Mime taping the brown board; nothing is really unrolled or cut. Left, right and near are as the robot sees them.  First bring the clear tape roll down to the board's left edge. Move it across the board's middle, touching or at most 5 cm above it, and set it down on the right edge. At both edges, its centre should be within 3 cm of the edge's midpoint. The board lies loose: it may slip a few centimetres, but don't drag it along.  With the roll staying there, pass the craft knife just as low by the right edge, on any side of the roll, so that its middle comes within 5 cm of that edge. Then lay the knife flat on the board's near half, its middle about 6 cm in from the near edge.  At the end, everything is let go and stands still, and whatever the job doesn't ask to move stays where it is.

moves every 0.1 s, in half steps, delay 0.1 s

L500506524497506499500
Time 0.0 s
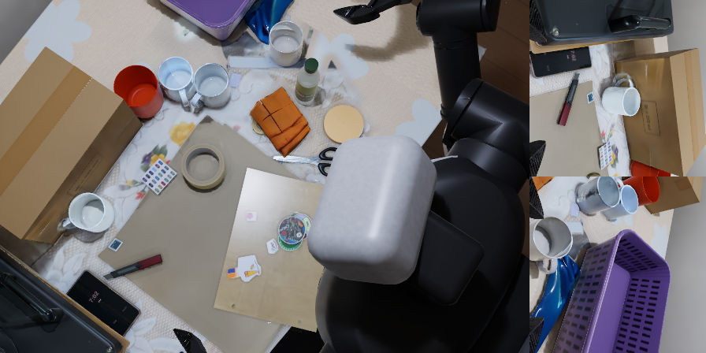C580 R532772397420559513518502598093e597763312 L447771224448558563576498565093e559731158

L501512548493510497500
L502518587489520498491e394528457
L503522613486526497491e350548463
L509526628485530496486
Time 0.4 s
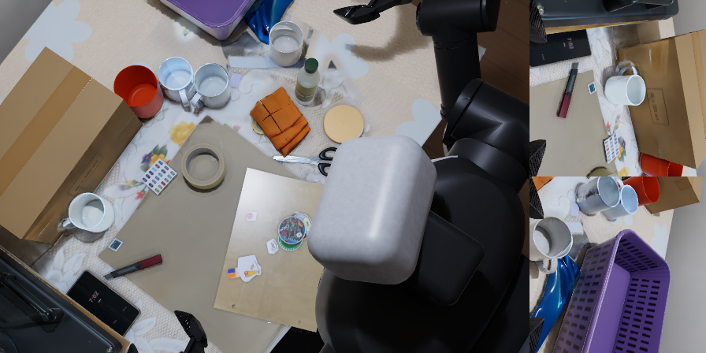C580 R532772397420559513518502598093e597763312 L447775235454564562581500559089e545736154

L505524633486530497490
L505526633486532497488
L506528632485532496492e324548591
L508530631485530496489
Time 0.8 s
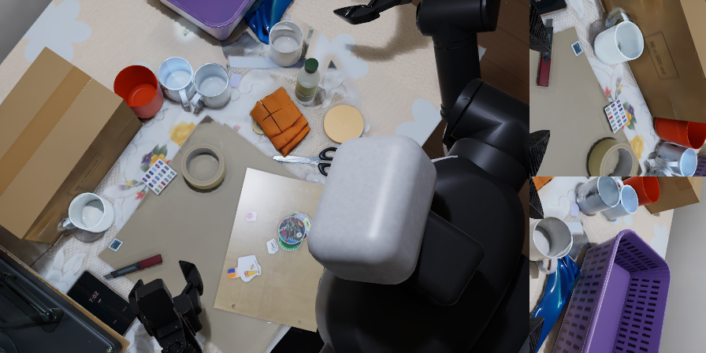C580 R532772397420559513518502598093e597763312 L449783260470573561591503541074e509749162

L503532627483530497492
L506538625482530495488
L503542617481528496491
L511544617481528496488
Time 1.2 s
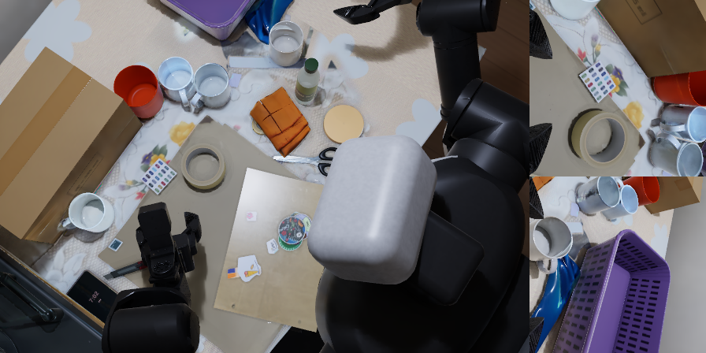C580 R532772397420559513518502598093e597763312 L451790286485581557598503522062e479749183

L513544620482528495492
L515544616482528495489e426444622
L515544609482528498492e436434622
L509536579486520500492
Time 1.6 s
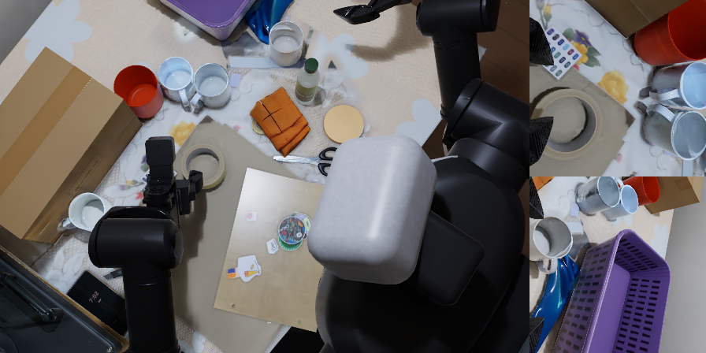C580 R532772397420559513518502598093e597763312 L454799310499588548600500502050e463741207

L507526556490514500500
L503514525494508499500
L497504507e492484513
L497502499
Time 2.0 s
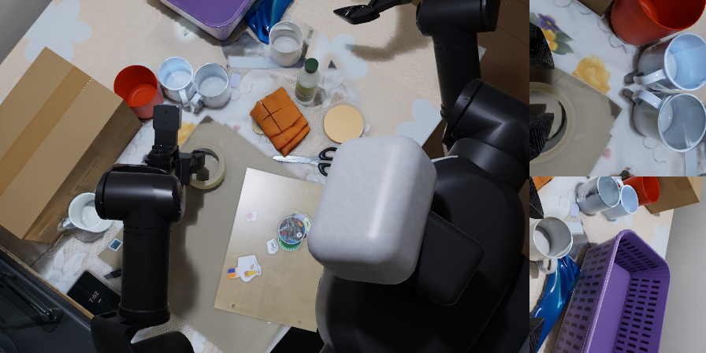C580 R532772397420559513518502598093e597763312 L456804320504590543600500493044e459734220

L495502496
hold
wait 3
L497518492
L495536486
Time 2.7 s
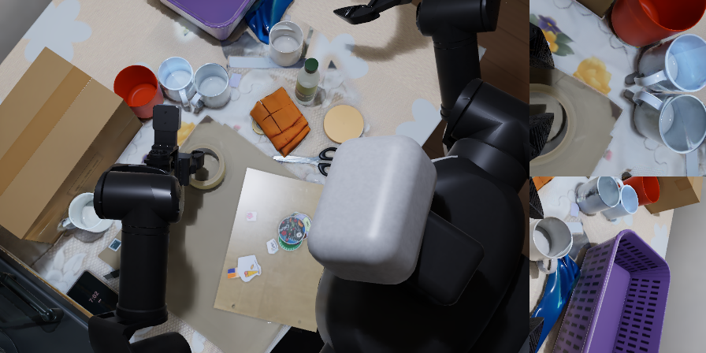C580 R532772397420559513518502598093e597763312 L455804320503590543600500493044e458734219

L496552483497498499491
L501558487497500499491
L504552492497500499488
L503544493497500499492
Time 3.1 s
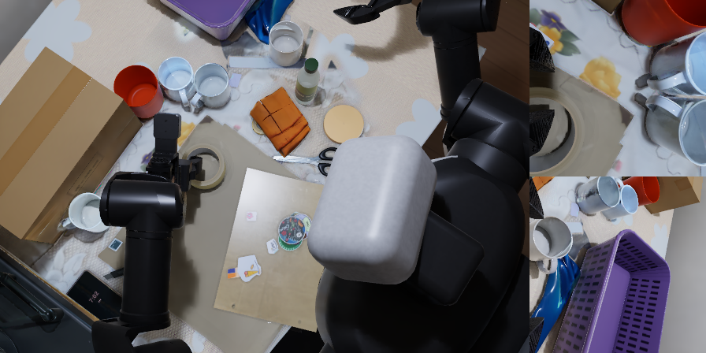C580 R532772397420559513518502598093e597763312 L454813318503590543600500493036e459735217

L504524499500500500486e499498498
L506510498500500500489
L499502498500500500472
L497500499500500500477
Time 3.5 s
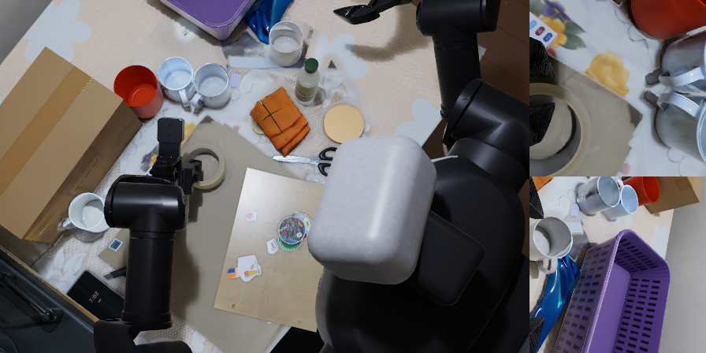C580 R532772397420559513518502598093e597763312 L455817318503591542600500493018e459736217

L500500500500500500487
L500498500500500500488
L500484500500500500488
L500470500500500500488
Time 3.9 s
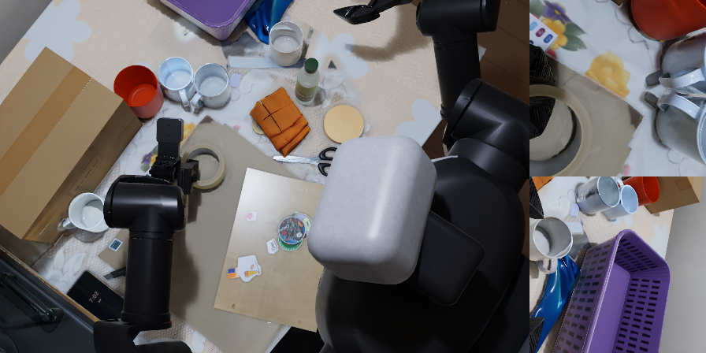C580 R532772397420559513518502598093e597763312 L454817317503591542600500493012e459735217

L506450488
L512440472
L526458443
L537480420e498500416
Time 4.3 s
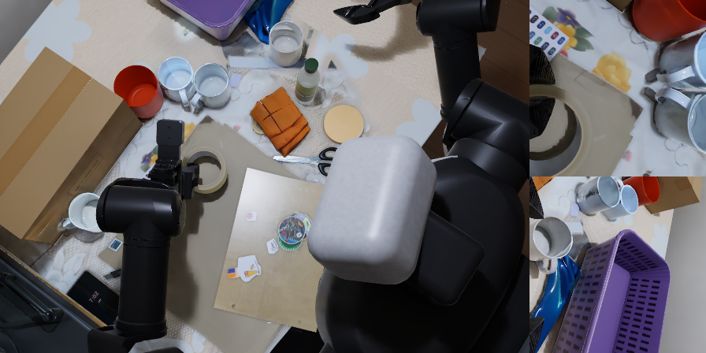C580 R532772397420559513518502598093e597763312 L456808312503591542600500493012e458734212

L547498396e502498398
L546500388
L553502383
L554500385
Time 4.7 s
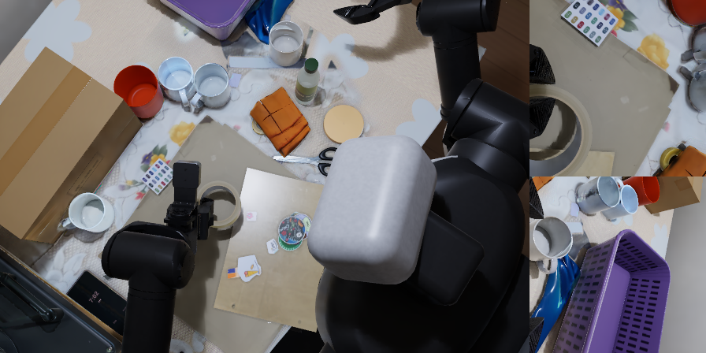C580 R532772397420559513518502598093e597763312 L465807291503591542600500493012e459734192

L554500385
L554500382
L556502381
L555502379
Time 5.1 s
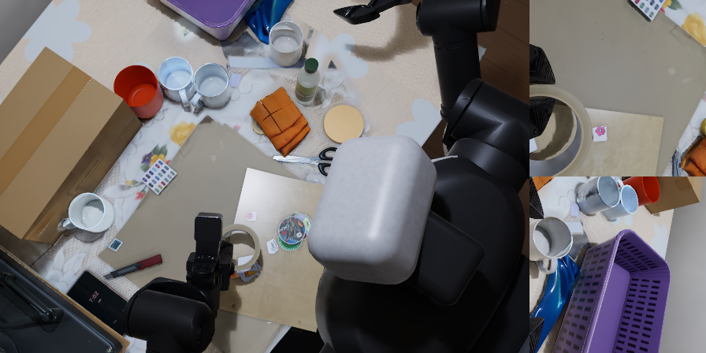C580 R532772397420559513518502598093e597763312 L476807268503590543600500493012e464725169

L558502380
L559504378
L552512396
L546518412
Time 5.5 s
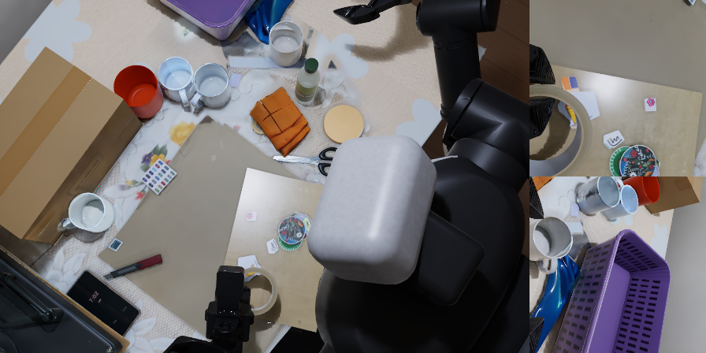C580 R532772397420559513518502598093e597763312 L485807247502590544600502493012e469705151

L532534441
L525550458
L515544480
L511534492
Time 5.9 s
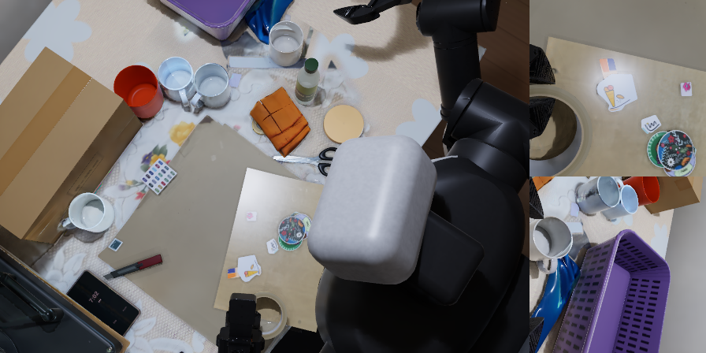C580 R532772397420559513518502598093e597763312 L489814236502591542600501493012e471698148

L506516501
L506506501
L506500501
L506500501
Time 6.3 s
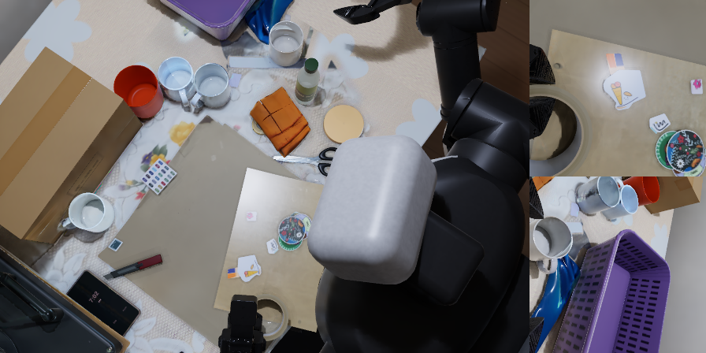C580 R532772397420559513518502598093e597763312 L490817235503591542600500493012e472700148

L506500501
L504500502
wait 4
L502482503
L503464508
L502466542
L507478573
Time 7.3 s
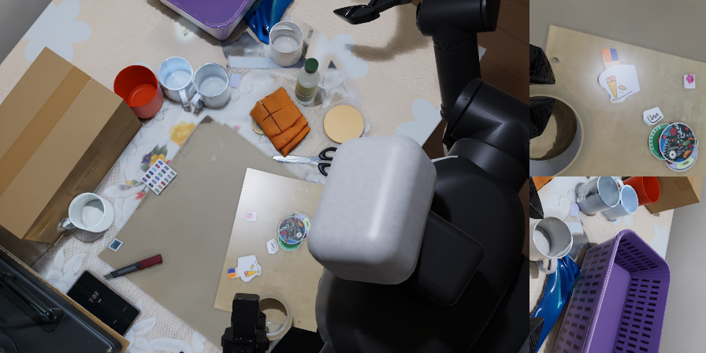C580 R532772397420559513518502598093e597763312 L492813236504591541600499493012e471702149

L516484611
L519490626
L520492634506500501490
L519494633e517640615
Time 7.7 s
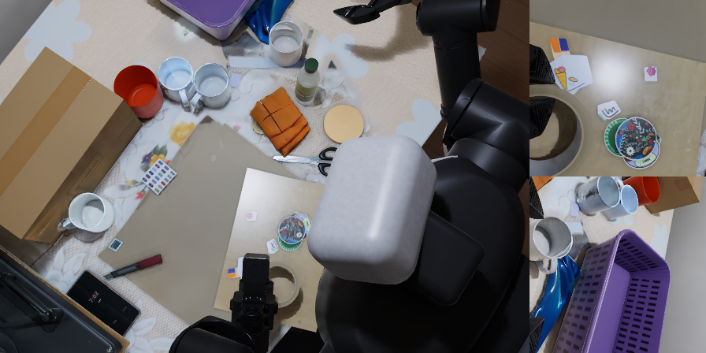C580 R532772397420559513518502598093e597763312 L496812255503592540600499493012e471724161

L519494633e522620626
L524494632
L523496628
L525498624
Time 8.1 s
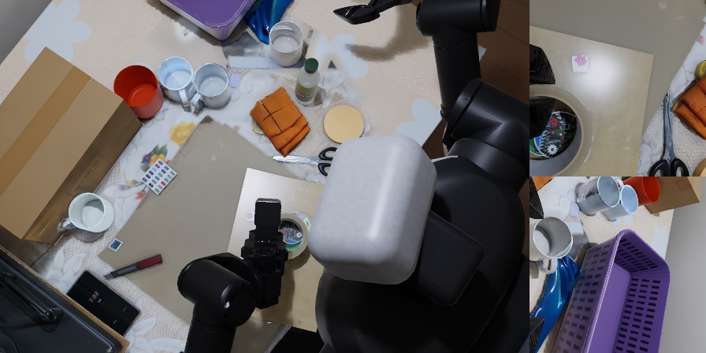C580 R532772397420559513518502598093e597763312 L501811281503591542600500493012e474747186

L524498615e496516620
L523498606e489498610
L512510577
L512520555
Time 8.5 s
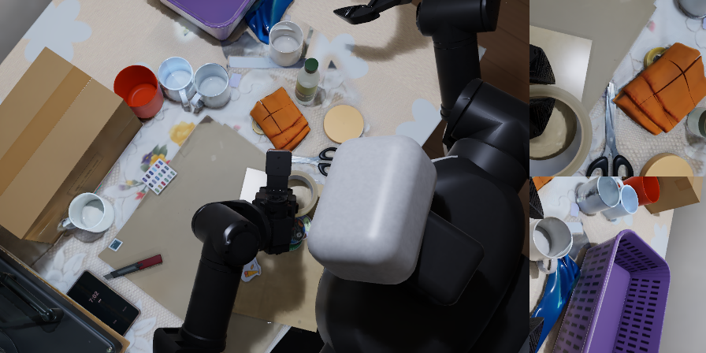C580 R532772397420559513518502598093e597763312 L506811303503591542600500494012e475752208

L505526528
L502524510e482486510
L498516501500500500516e477482502
L492510496499502503516
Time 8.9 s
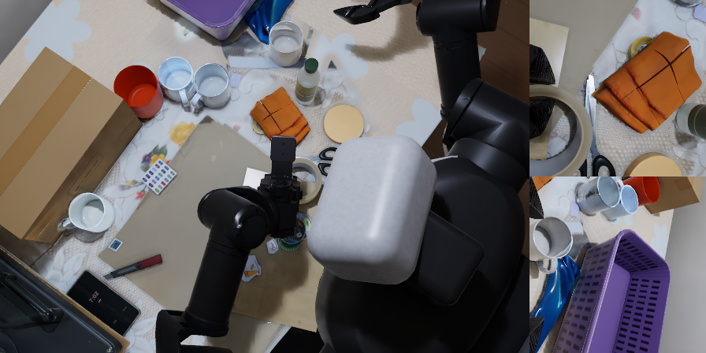C580 R532772397420559513518502598093e597763312 L508815309504590543600499493013e475751214

L493504497499500503513
L494502499498500501506
hold
L496500501
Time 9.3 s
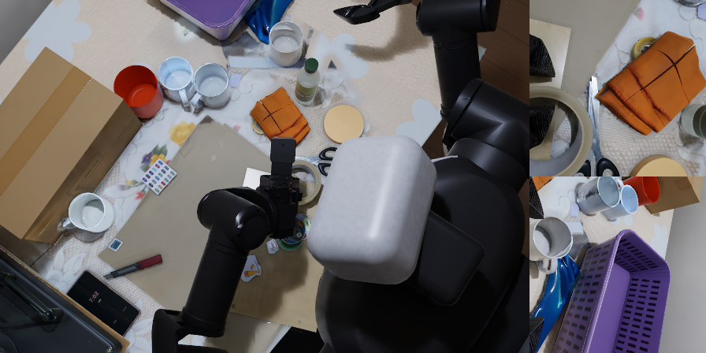C580 R532772397420559513518502598093e597763312 L507816308503591542600500493027e473750214

hold
hold
L500474500
L500448500
L479422495501512502505
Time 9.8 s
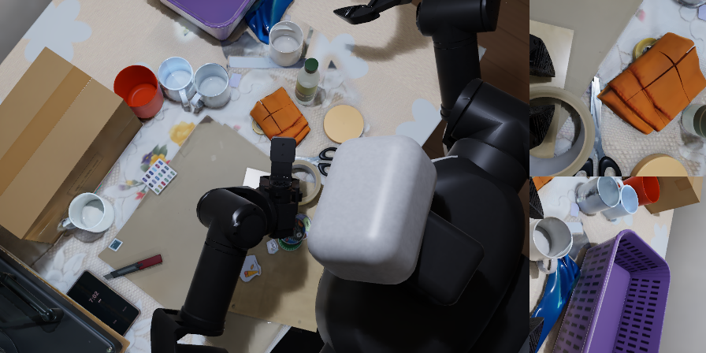C580 R532772397420559513518502598093e597763312 L508813307503591541600500493027e472749215

L460412484501526502505
L412448464502532506506e415420469
L386488441499538506500e407398429
L369508420496542508500e409374405
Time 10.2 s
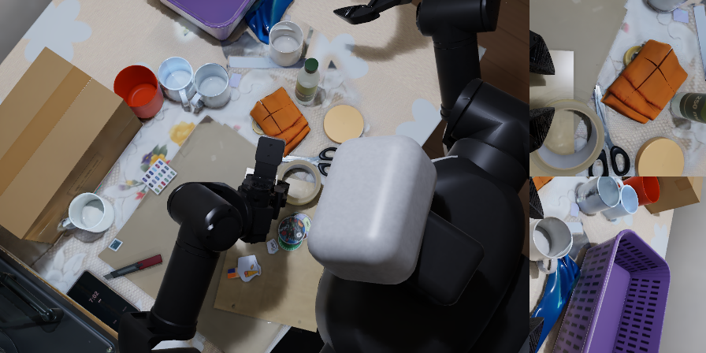C580 R532772397420559513518502598093e597763312 L499801303512591540597499474033e462739212

L365508411495548506500e420358392
L352510399495554506500e439356384
L342510385493558507500e462366378
L339514373490562507505e483390385
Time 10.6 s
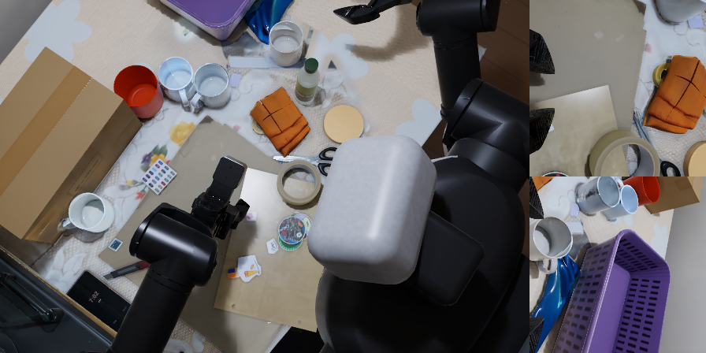C580 R532772397420559513518502598093e597763312 L479802294519591537588502452034e450720198

L339518366489562508505e499418401
L343522368487556509506e508450424
L356522384487544506500
L384520417493534505500
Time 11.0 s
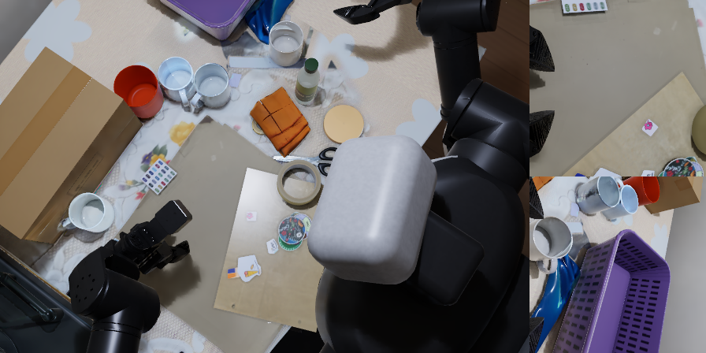C580 R532772397420559513518502598093e597763312 L448805270529593521557501418040e449707183

L395522437496528505500
L417536448497524502500
L434548461497522502500
L467554474496516501500
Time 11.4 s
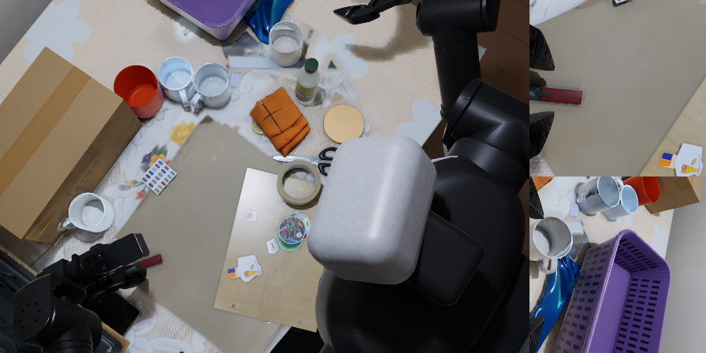C580 R532772397420559513518502598093e597763312 L431811260530594514539501408041e449708185

L488552486496510501500e502536528
L499532496e505526514
L503512501
hold
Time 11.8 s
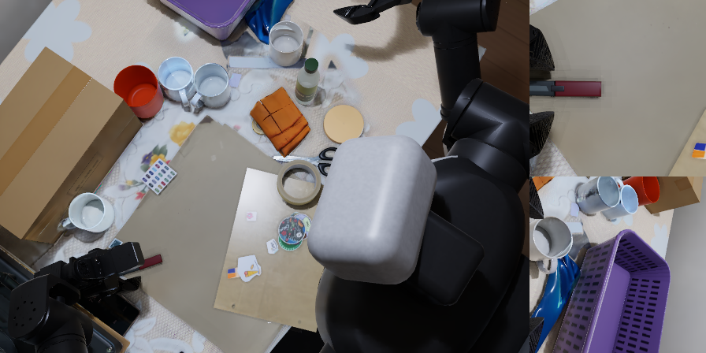C580 R532772397420559513518502598093e597763312 L429818258531595511535500406041e448712189

hold
hold
L496510498500500500495
L490518500500502500495
L489520498500502500490
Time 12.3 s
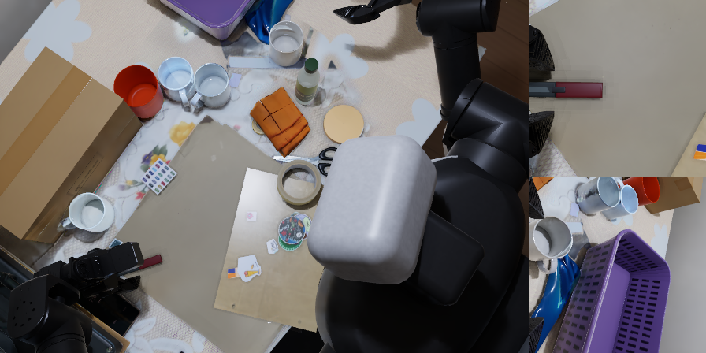C580 R532772397420559513518502598093e597763312 L428819258531595511534500406038e448713190

L491520497500500500492
L495514496500500500489
L501506497500500500492
L502502499500500500477
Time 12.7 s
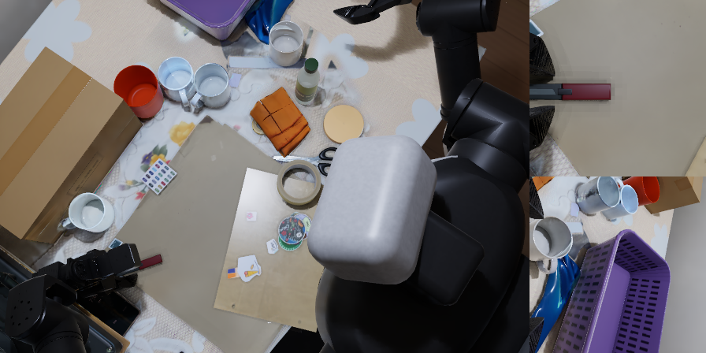C580 R532772397420559513518502598093e597763312 L427821258531595511534500406026e448715192

L501502497500500500480
L501502497500500500487
L501500497498500501490
L501484497498500501490
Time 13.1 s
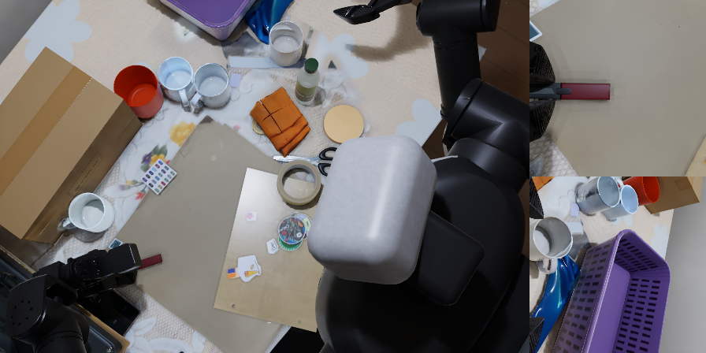C580 R532772397420559513518502598093e597763312 L427821258531595511534501406017e448714192

L502470499499500498490
L514460520502496499490
L527460539501494502490
L557474565503484501490
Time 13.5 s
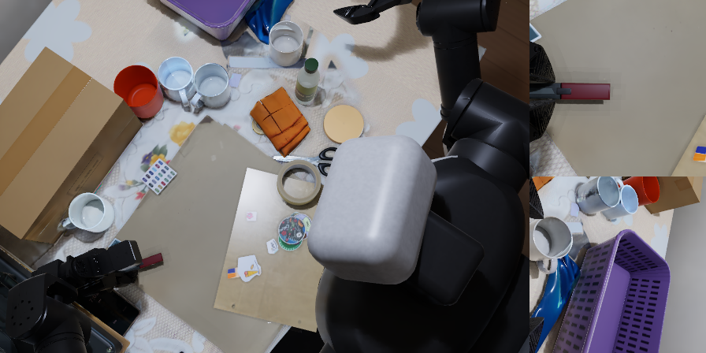C580 R532772397420559513518502598093e597763312 L430816261530595511536499407017e448713190

L574488585503472501490
L591494593502468499490e506528513
L599496597501468497490e508540526
L602496602503468498490
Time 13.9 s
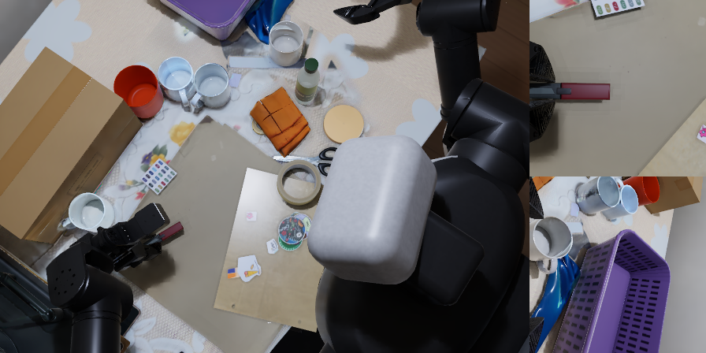C580 R532772397420559513518502598093e597763312 L443815275526595517556499417017e449715191

L598496602503468498490
L598496600503468498490
L597496598502468499490
L604494591502474499490
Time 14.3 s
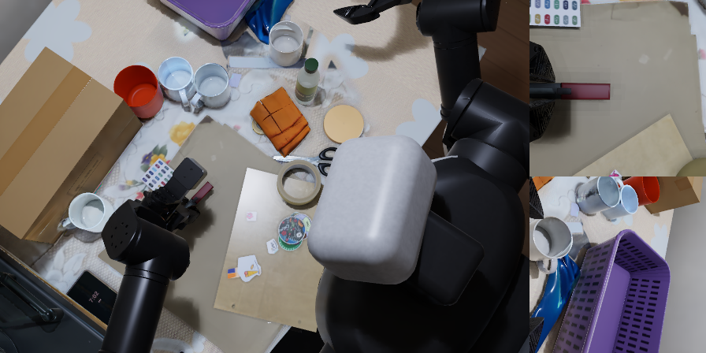C580 R532772397420559513518502598093e597763312 L460816295520595524576500435017e452724203

L608494586503476498490e553578580
L613496560502488496490e555570562
L616496541504498495490
L590498520
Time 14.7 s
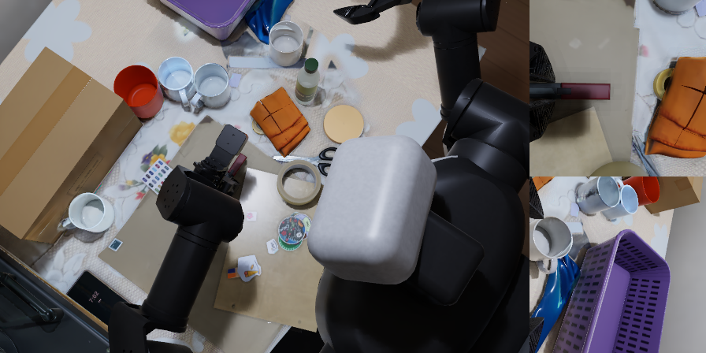C580 R532772397420559513518502598093e597763312 L481816309517595527584500446017e460737218

L568498506
L533498502
L514496503
L499496503
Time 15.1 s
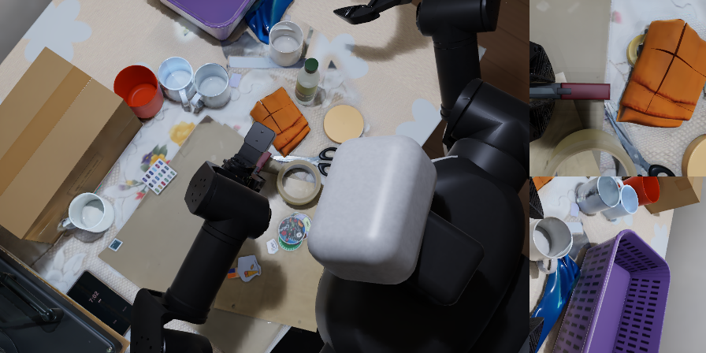C580 R532772397420559513518502598093e597763312 L492816310518594528584500446017e465742221

L501496502
L501496502
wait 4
L495500479
L490500458
L482502422
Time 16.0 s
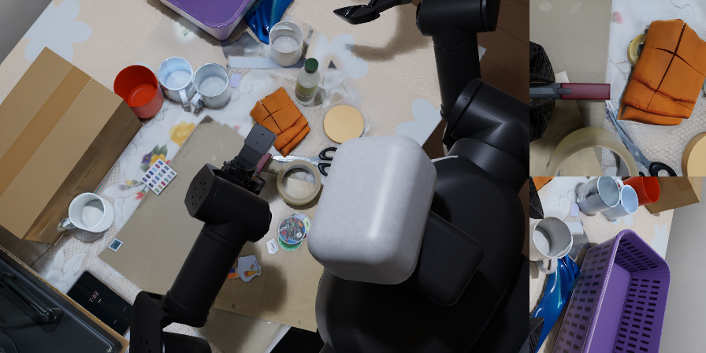C580 R532772397420559513518502598093e597763312 L492815308517594528584501446017e465742218

L482502400
L494502387
L509500387
L537502392
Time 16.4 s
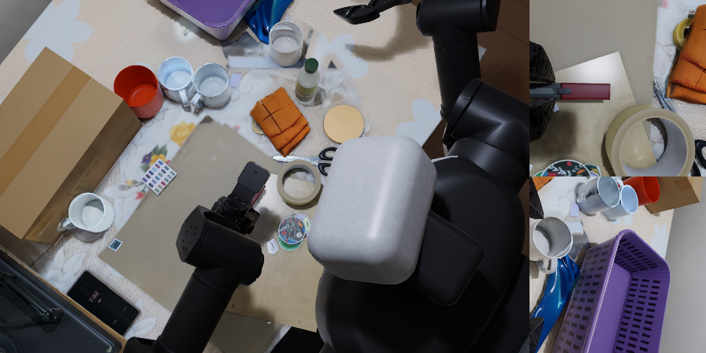C580 R532772397420559513518502598093e597763312 L490815288517594528584501446017e463740200

L554502399
L579500411
L590500423
L598500434e542524466
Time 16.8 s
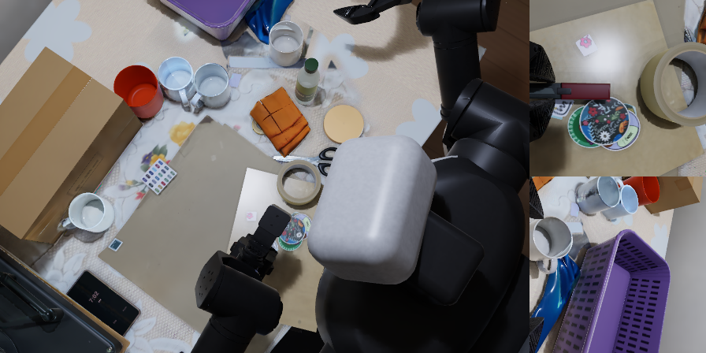C580 R532772397420559513518502598093e597763312 L501815270516594528584501446017e468741184

L597502440e534516472
L575516453
L553530463
L530530477
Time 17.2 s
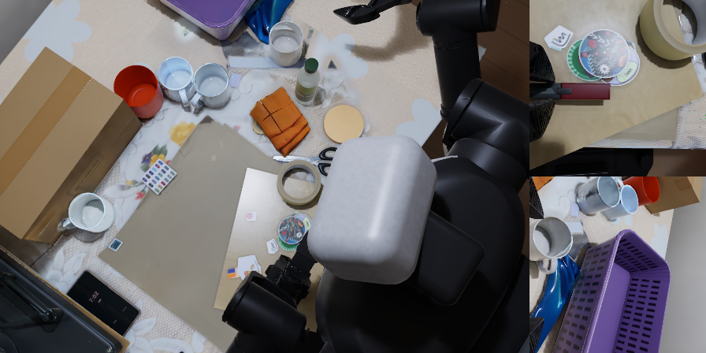C580 R532772397420559513518502598093e597763312 L518818259517594529584502446017e475745178

L514526485
L499516496497500499514
L497508495497500499512
L499502498500500500509
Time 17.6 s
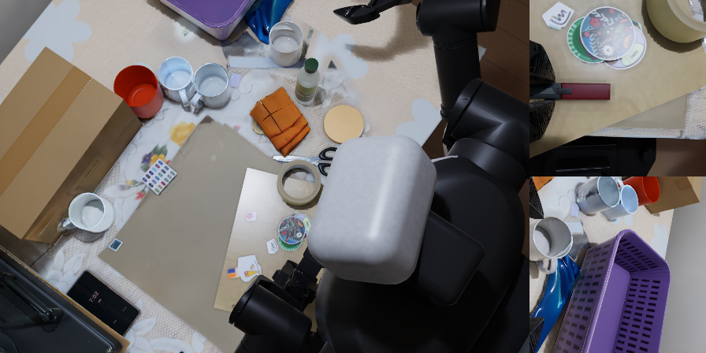C580 R532772397420559513518502598093e597763312 L520821258518594528584500446021e476745177

Le490496507
L499502496e490496507
L494502499
hold
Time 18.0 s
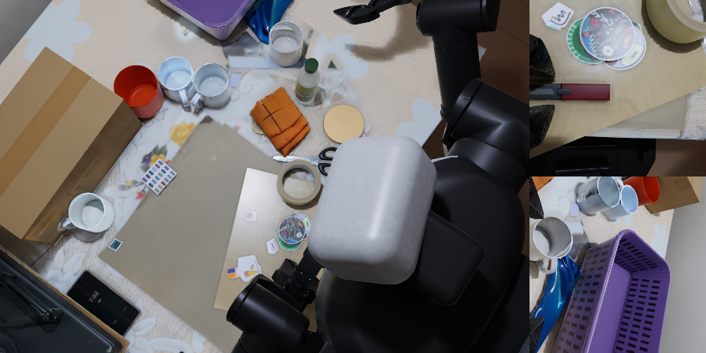C580 R532772397420559513518502598093e597763312 L520821258518594528584500446027e475744177

hold
hold
hold
hold
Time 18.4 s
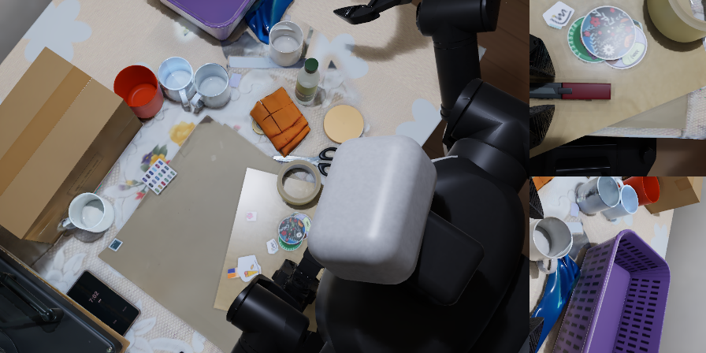C580 R532772397420559513518502598093e597763312 L520821258518594528584500446027e475744177

hold
hold
L500478500500500500510
L499454498500500500510
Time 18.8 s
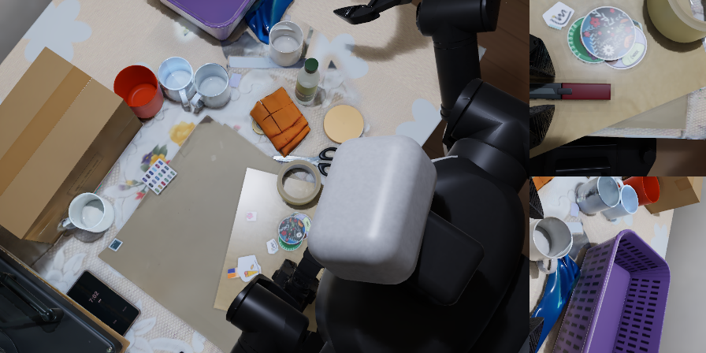C580 R532772397420559513518502598093e597763312 L520821257518595527584500446028e474744178

L486422505502500499529
L465406505501500502524e422448545
L432392504502500503538e413422526
L417382497504500502527e417398497
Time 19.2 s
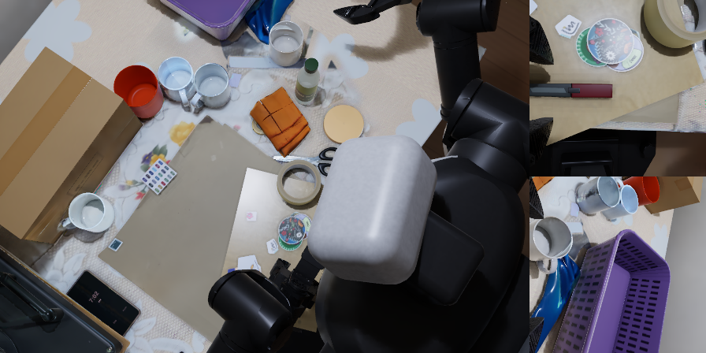C580 R532772397420559513518502598093e597763312 L519806255521594525583496445062e466737180

L403406501506498508530e436400479
L425440501503498508518
L467472498501498502511
L485490503
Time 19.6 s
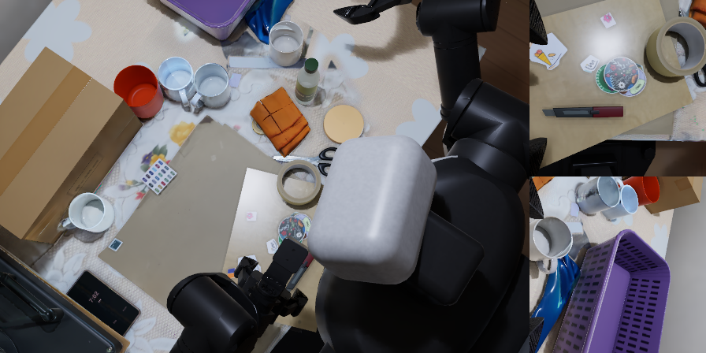C580 R532772397420559513518502598093e597763312 L505793255518594527584500446092e457724178

hold
hold
hold
hold
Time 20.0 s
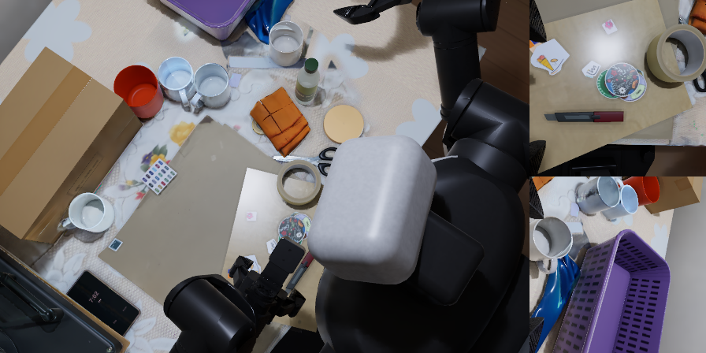C580 R532772397420559513518502598093e597763312 L504792254518594528584500446092e457723178

hold
hold
hold
hold
